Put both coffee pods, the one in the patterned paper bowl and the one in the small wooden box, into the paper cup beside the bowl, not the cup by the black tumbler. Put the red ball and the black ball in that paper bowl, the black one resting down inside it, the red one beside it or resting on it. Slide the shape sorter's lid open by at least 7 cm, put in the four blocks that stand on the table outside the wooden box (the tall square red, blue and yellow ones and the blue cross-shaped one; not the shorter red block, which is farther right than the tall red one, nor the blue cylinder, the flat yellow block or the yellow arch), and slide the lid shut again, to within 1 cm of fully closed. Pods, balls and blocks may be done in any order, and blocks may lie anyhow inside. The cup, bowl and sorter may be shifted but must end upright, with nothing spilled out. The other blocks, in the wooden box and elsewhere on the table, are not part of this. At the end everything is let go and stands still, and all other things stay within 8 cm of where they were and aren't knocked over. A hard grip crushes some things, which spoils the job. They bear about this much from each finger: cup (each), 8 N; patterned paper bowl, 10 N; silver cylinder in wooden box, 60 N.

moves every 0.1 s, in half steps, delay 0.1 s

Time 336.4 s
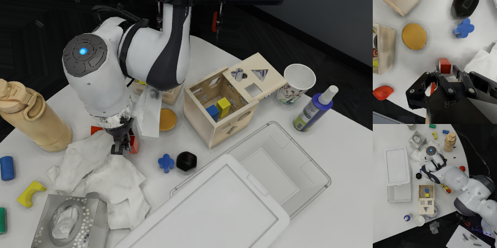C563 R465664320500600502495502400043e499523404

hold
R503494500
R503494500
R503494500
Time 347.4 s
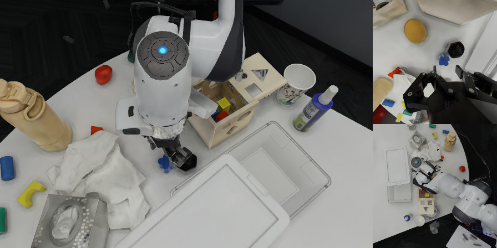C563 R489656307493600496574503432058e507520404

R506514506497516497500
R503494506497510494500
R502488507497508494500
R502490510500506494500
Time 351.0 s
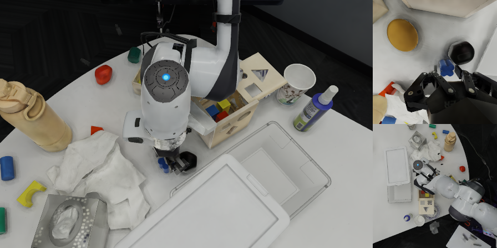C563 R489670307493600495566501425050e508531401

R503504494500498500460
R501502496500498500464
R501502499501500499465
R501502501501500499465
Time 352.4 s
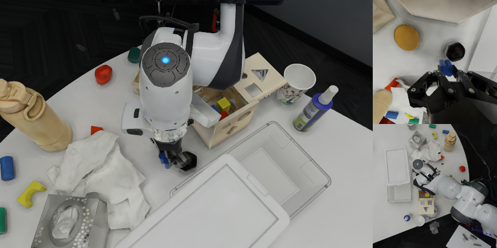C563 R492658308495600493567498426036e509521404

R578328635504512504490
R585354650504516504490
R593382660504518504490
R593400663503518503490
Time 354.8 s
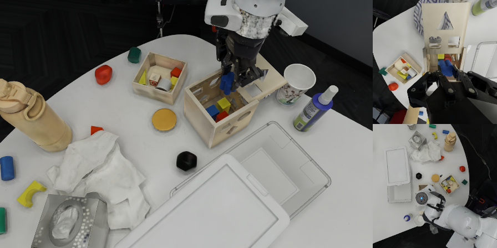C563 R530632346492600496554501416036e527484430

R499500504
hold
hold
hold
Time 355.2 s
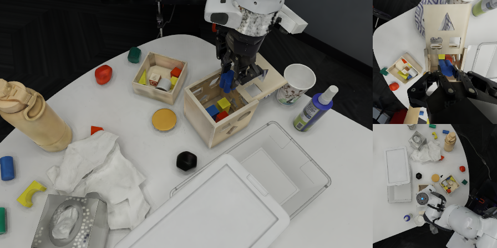C563 R530632347492600496554501416036e527484430

hold
R500538492
R500574486
R500602486
R503620486
R505608483
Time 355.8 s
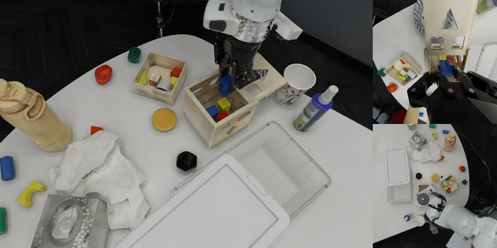C563 R529638348491599495554501416036e528487427

R507590482
R507558484
R507534490500502494490
R508520491500504494490
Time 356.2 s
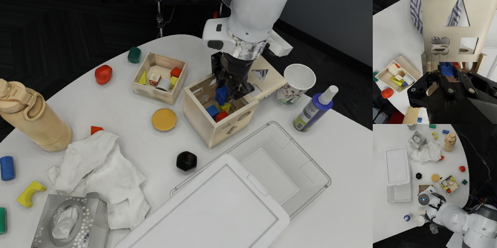C563 R528649348490599495556502417036e530494421

R508514491501504493490
R507514493501504493490
R507514493501504493490
R507512493500504494490
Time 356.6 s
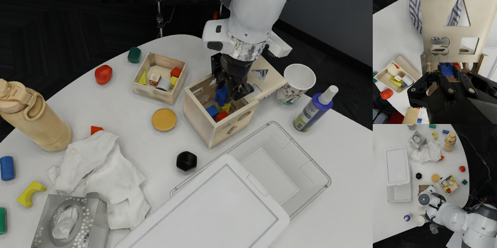C563 R528649348490599495555501417036e530494421

R508512494
R507512493501500496514
R504512493501498499506
R501510493501498499506
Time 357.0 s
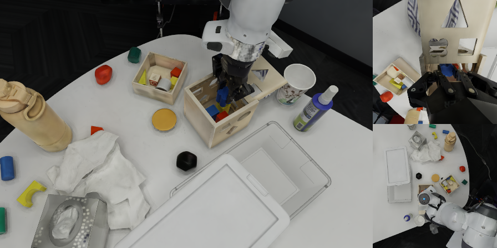C563 R530650348492600495554500416039e529495420

R499506496
hold
hold
hold
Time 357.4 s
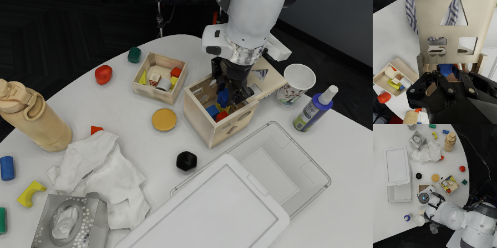C563 R529651347493600495554500416041e529496419

R500498503
R500498503
R500498503
R500498503
R500498503
R500498503
R500498503
R500498503
R500498503
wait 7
R499458513
R498420525
R496386524
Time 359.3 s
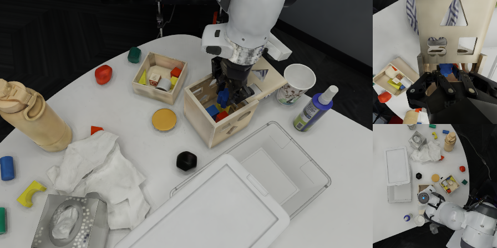C563 R530650347493600496554500416041e529494421

R495364523
R510392535
R525430549
R568472585501498501500
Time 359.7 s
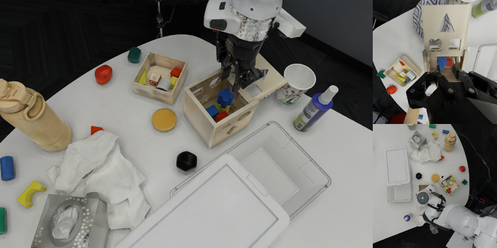C563 R531633348495600496554499416041e527485430

R602500613
R629514623503502500460
R642516621501502496460
R631518600500502494462
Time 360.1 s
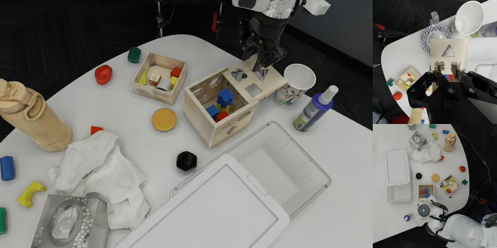C563 R548632363496600500555502417033e531480437

R614520583500504492472
R587522546498506493483
R568522516497506494493
R532518495494506497500
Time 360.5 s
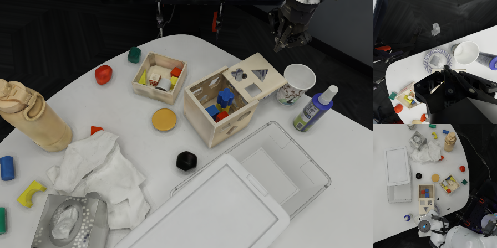C563 R566635376499600502557503418000e536480440

R507516484494506497500
R498516482496506499500
R497514483496506499500
R498514482496506499500
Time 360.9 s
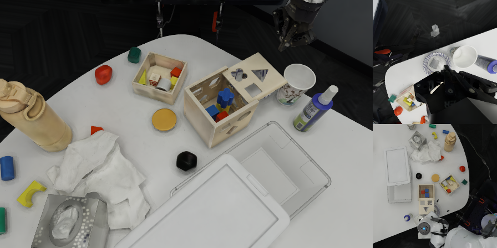C563 R569635377500600502556502417000e536480440

R500514483496504499500
R501514484496504499500
R501514484496504499500
R501514487
R500510492
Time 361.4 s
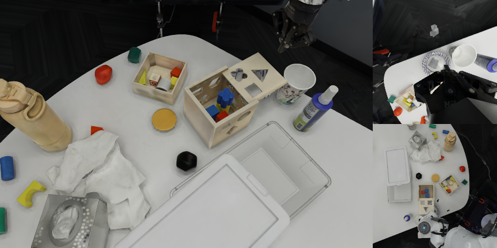C563 R568636375500600501555501417000e537481440

R501506496
hold
hold
R501496501
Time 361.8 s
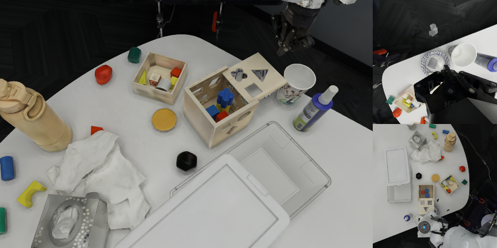C563 R568637374500600501554500416000e537482438

R501496501
R500496503
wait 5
R503526500
R508554497
R503576494
R498590490
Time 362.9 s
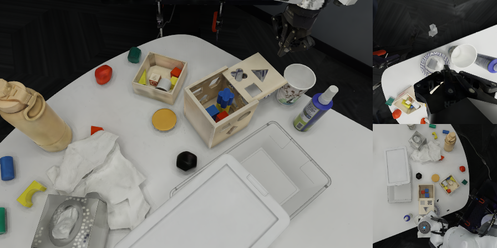C563 R569639375501600500554500416000e538483437

R473566476
R450534465
R433512451
R426502444
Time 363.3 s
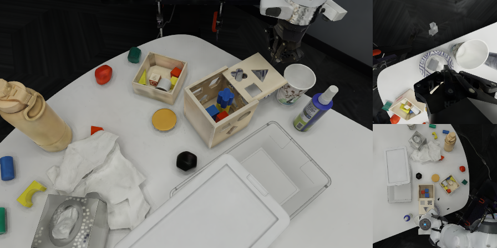C563 R565647373500600501553501415000e539488431

R426502444
R427504449
R430506451
R432508453501494501500
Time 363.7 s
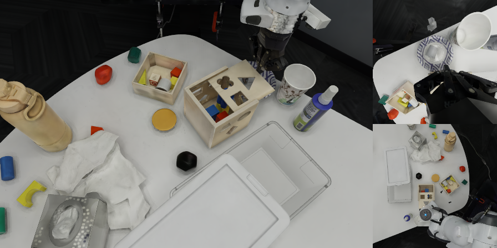C563 R553646365501600499552499415000e534488428

R440510458503494503500
R446512464504494501500
R459512474504494501500
R467512479504494501500
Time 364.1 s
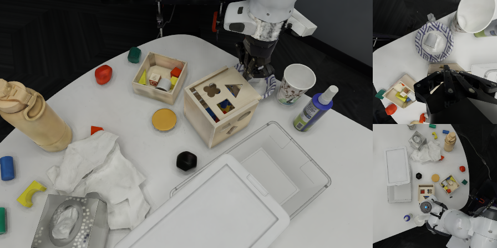C563 R545646359501600498552498415000e529489426

R480512489504494501500
R490512496504494501500
R494512500504494501500
R494512500504494501500
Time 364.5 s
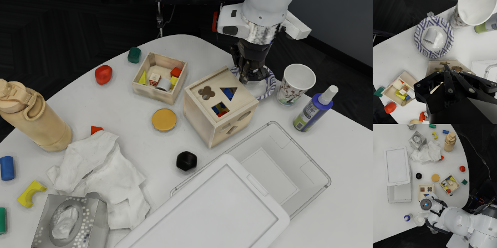C563 R542646357501600498552498414000e528489425

R496512499504494501500
R496512499504494501500
R496510499504494501500
R496508499
R496504499
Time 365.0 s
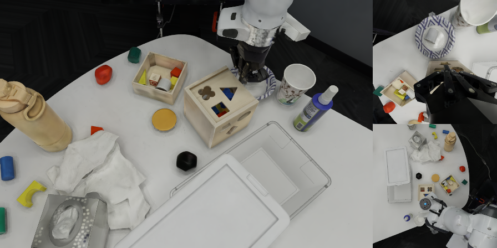C563 R542647358500600500554500416000e528490424

hold
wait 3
R504466518
R512434537
R513394547
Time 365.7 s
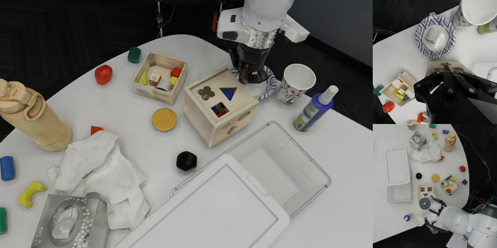C563 R542647357500600501555500416000e528489425

R513360555497498500500
R468376561493494499500
R423404567490488496500
R365448570487478493540
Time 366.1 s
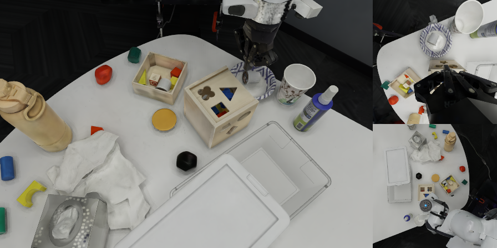C563 R542632360502600499557498418000e525481434

R335478563483470489540
R370490547484476490540
R392500537483474489535
R431500525484476490525
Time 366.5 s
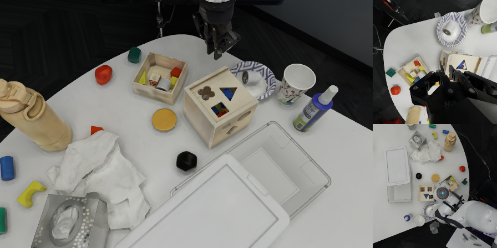C563 R519630367507600495566492425027e514475441

R428506519481472488516
R432506515483476492506
R405518505483470489500
R419520500486476492500
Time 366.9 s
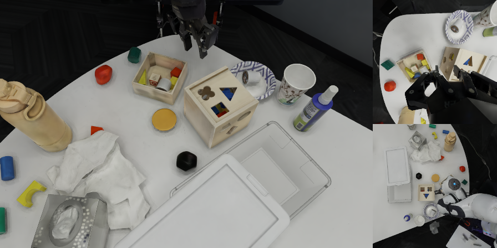C563 R508631369516598490574481436048e505475441

R395534487483470486500
R384556485484464482500
R370578488484458476500
R384602487487462476500
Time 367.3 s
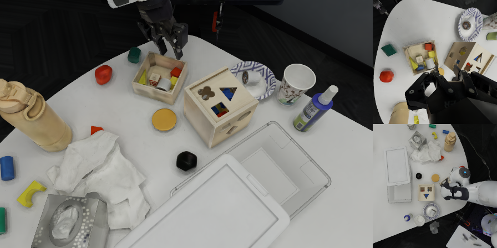C563 R491635370525596486583472451048e492479439

R412618484488468478500
R467610479491478483500
R511598477494486492500
R531560485497490497500
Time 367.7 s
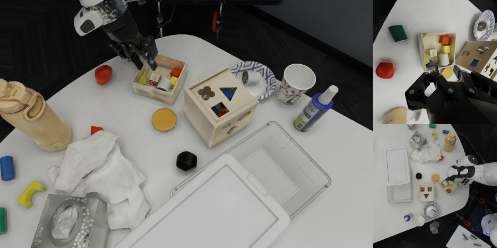C563 R477649370537592486585460465048e474490434

R528524494499494501500
R514504497
R500494500499500507500
R496496501499500507500
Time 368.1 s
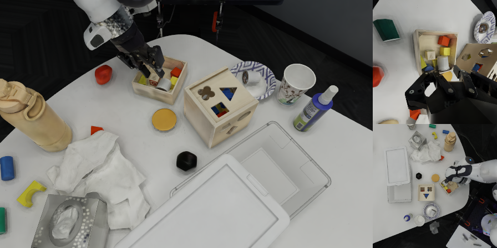C563 R481655369541590486584457468048e471496431

R494496503499500507500
R494496503499500507500
R496496501499500507500
R499496504
R500496508
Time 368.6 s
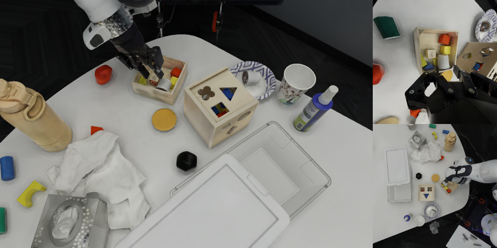C563 R480655368539591485585458469048e471496430

R502496510
R500496508
R500496506
R500496503
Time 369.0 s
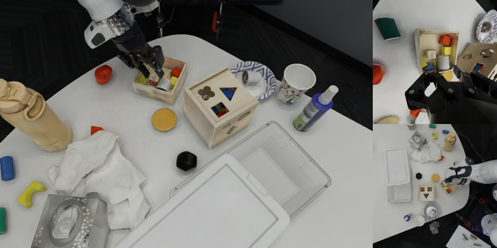C563 R481655369538591486586459469048e471496431

hold
hold
hold
hold
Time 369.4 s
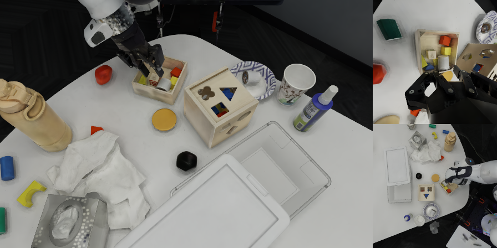C563 R481654369538592486586460469048e471495431

hold
hold
R515522490503496503500
R532544481506494508500
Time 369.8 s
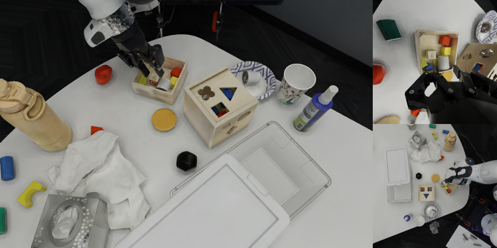C563 R481654369538592486586460469048e471495431

R535570478507492510500
R534594477506492511500
R520590480504494507500
R505578486
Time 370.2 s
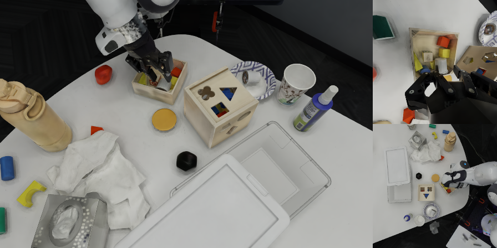C563 R487660367534593490589464471048e474499426

R493554493
R487536499
R489524497
R490518496
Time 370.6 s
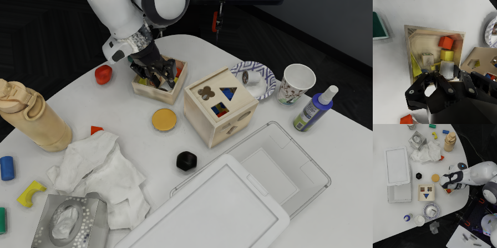C563 R488665368534594491589465471048e473504422

R493518496
R493518496
R493518496
R493518496
R493518496499498501460
R493516496499498501460
R497512497499498501460
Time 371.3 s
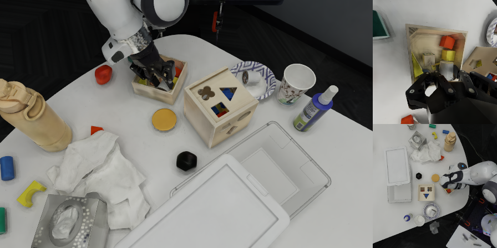C563 R487666367533594491589465471042e473504422

R499508499500498500461
R499508499500500500461
R499508499500500500461
R499508499
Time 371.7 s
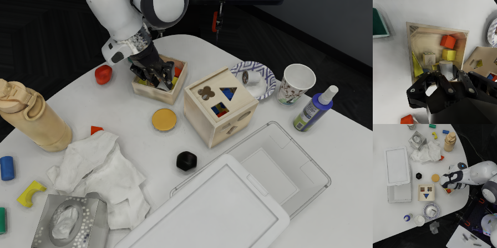C563 R487667367533594490589465472039e473504422

R499508499
R499508499
R499508499
R492478523
R484450545
R472408557
R464366563
R499328558501500501490
R536302555503500503490
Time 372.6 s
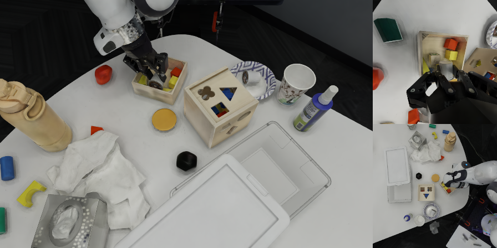C563 R481660371532594490590466471039e474498427

R598312543504500507490
R646332533507502510490
R677368525509502514490
R684396520510502515490
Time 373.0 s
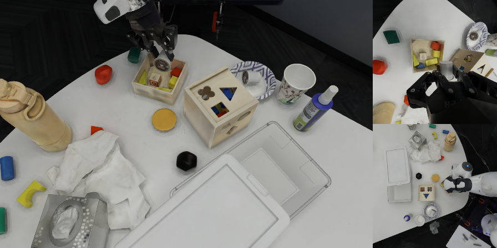C563 R493637371530595490591469473039e488481438

R677418508510504518490
R663430496509504520490
R655446492507506521490
R651458494507506521490
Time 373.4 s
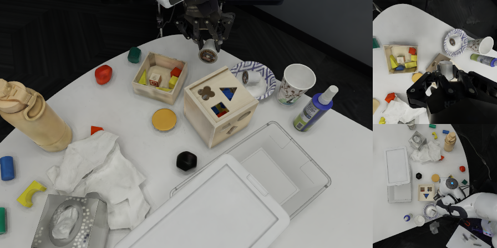C563 R522626368522597494594477473039e505474443

R653472492507508521490
R654480488507508518490
R657492485510508518490
R657504480510506518490
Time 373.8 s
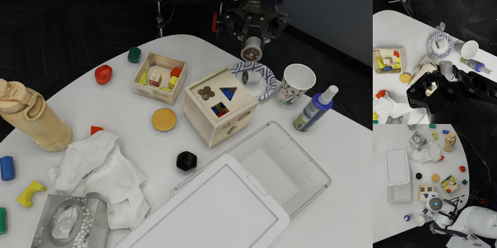C563 R548622366512599495595487473039e515474443

R657522474510506518490
R657536471509506517490
R635556476509508514490
R616570479507508513490
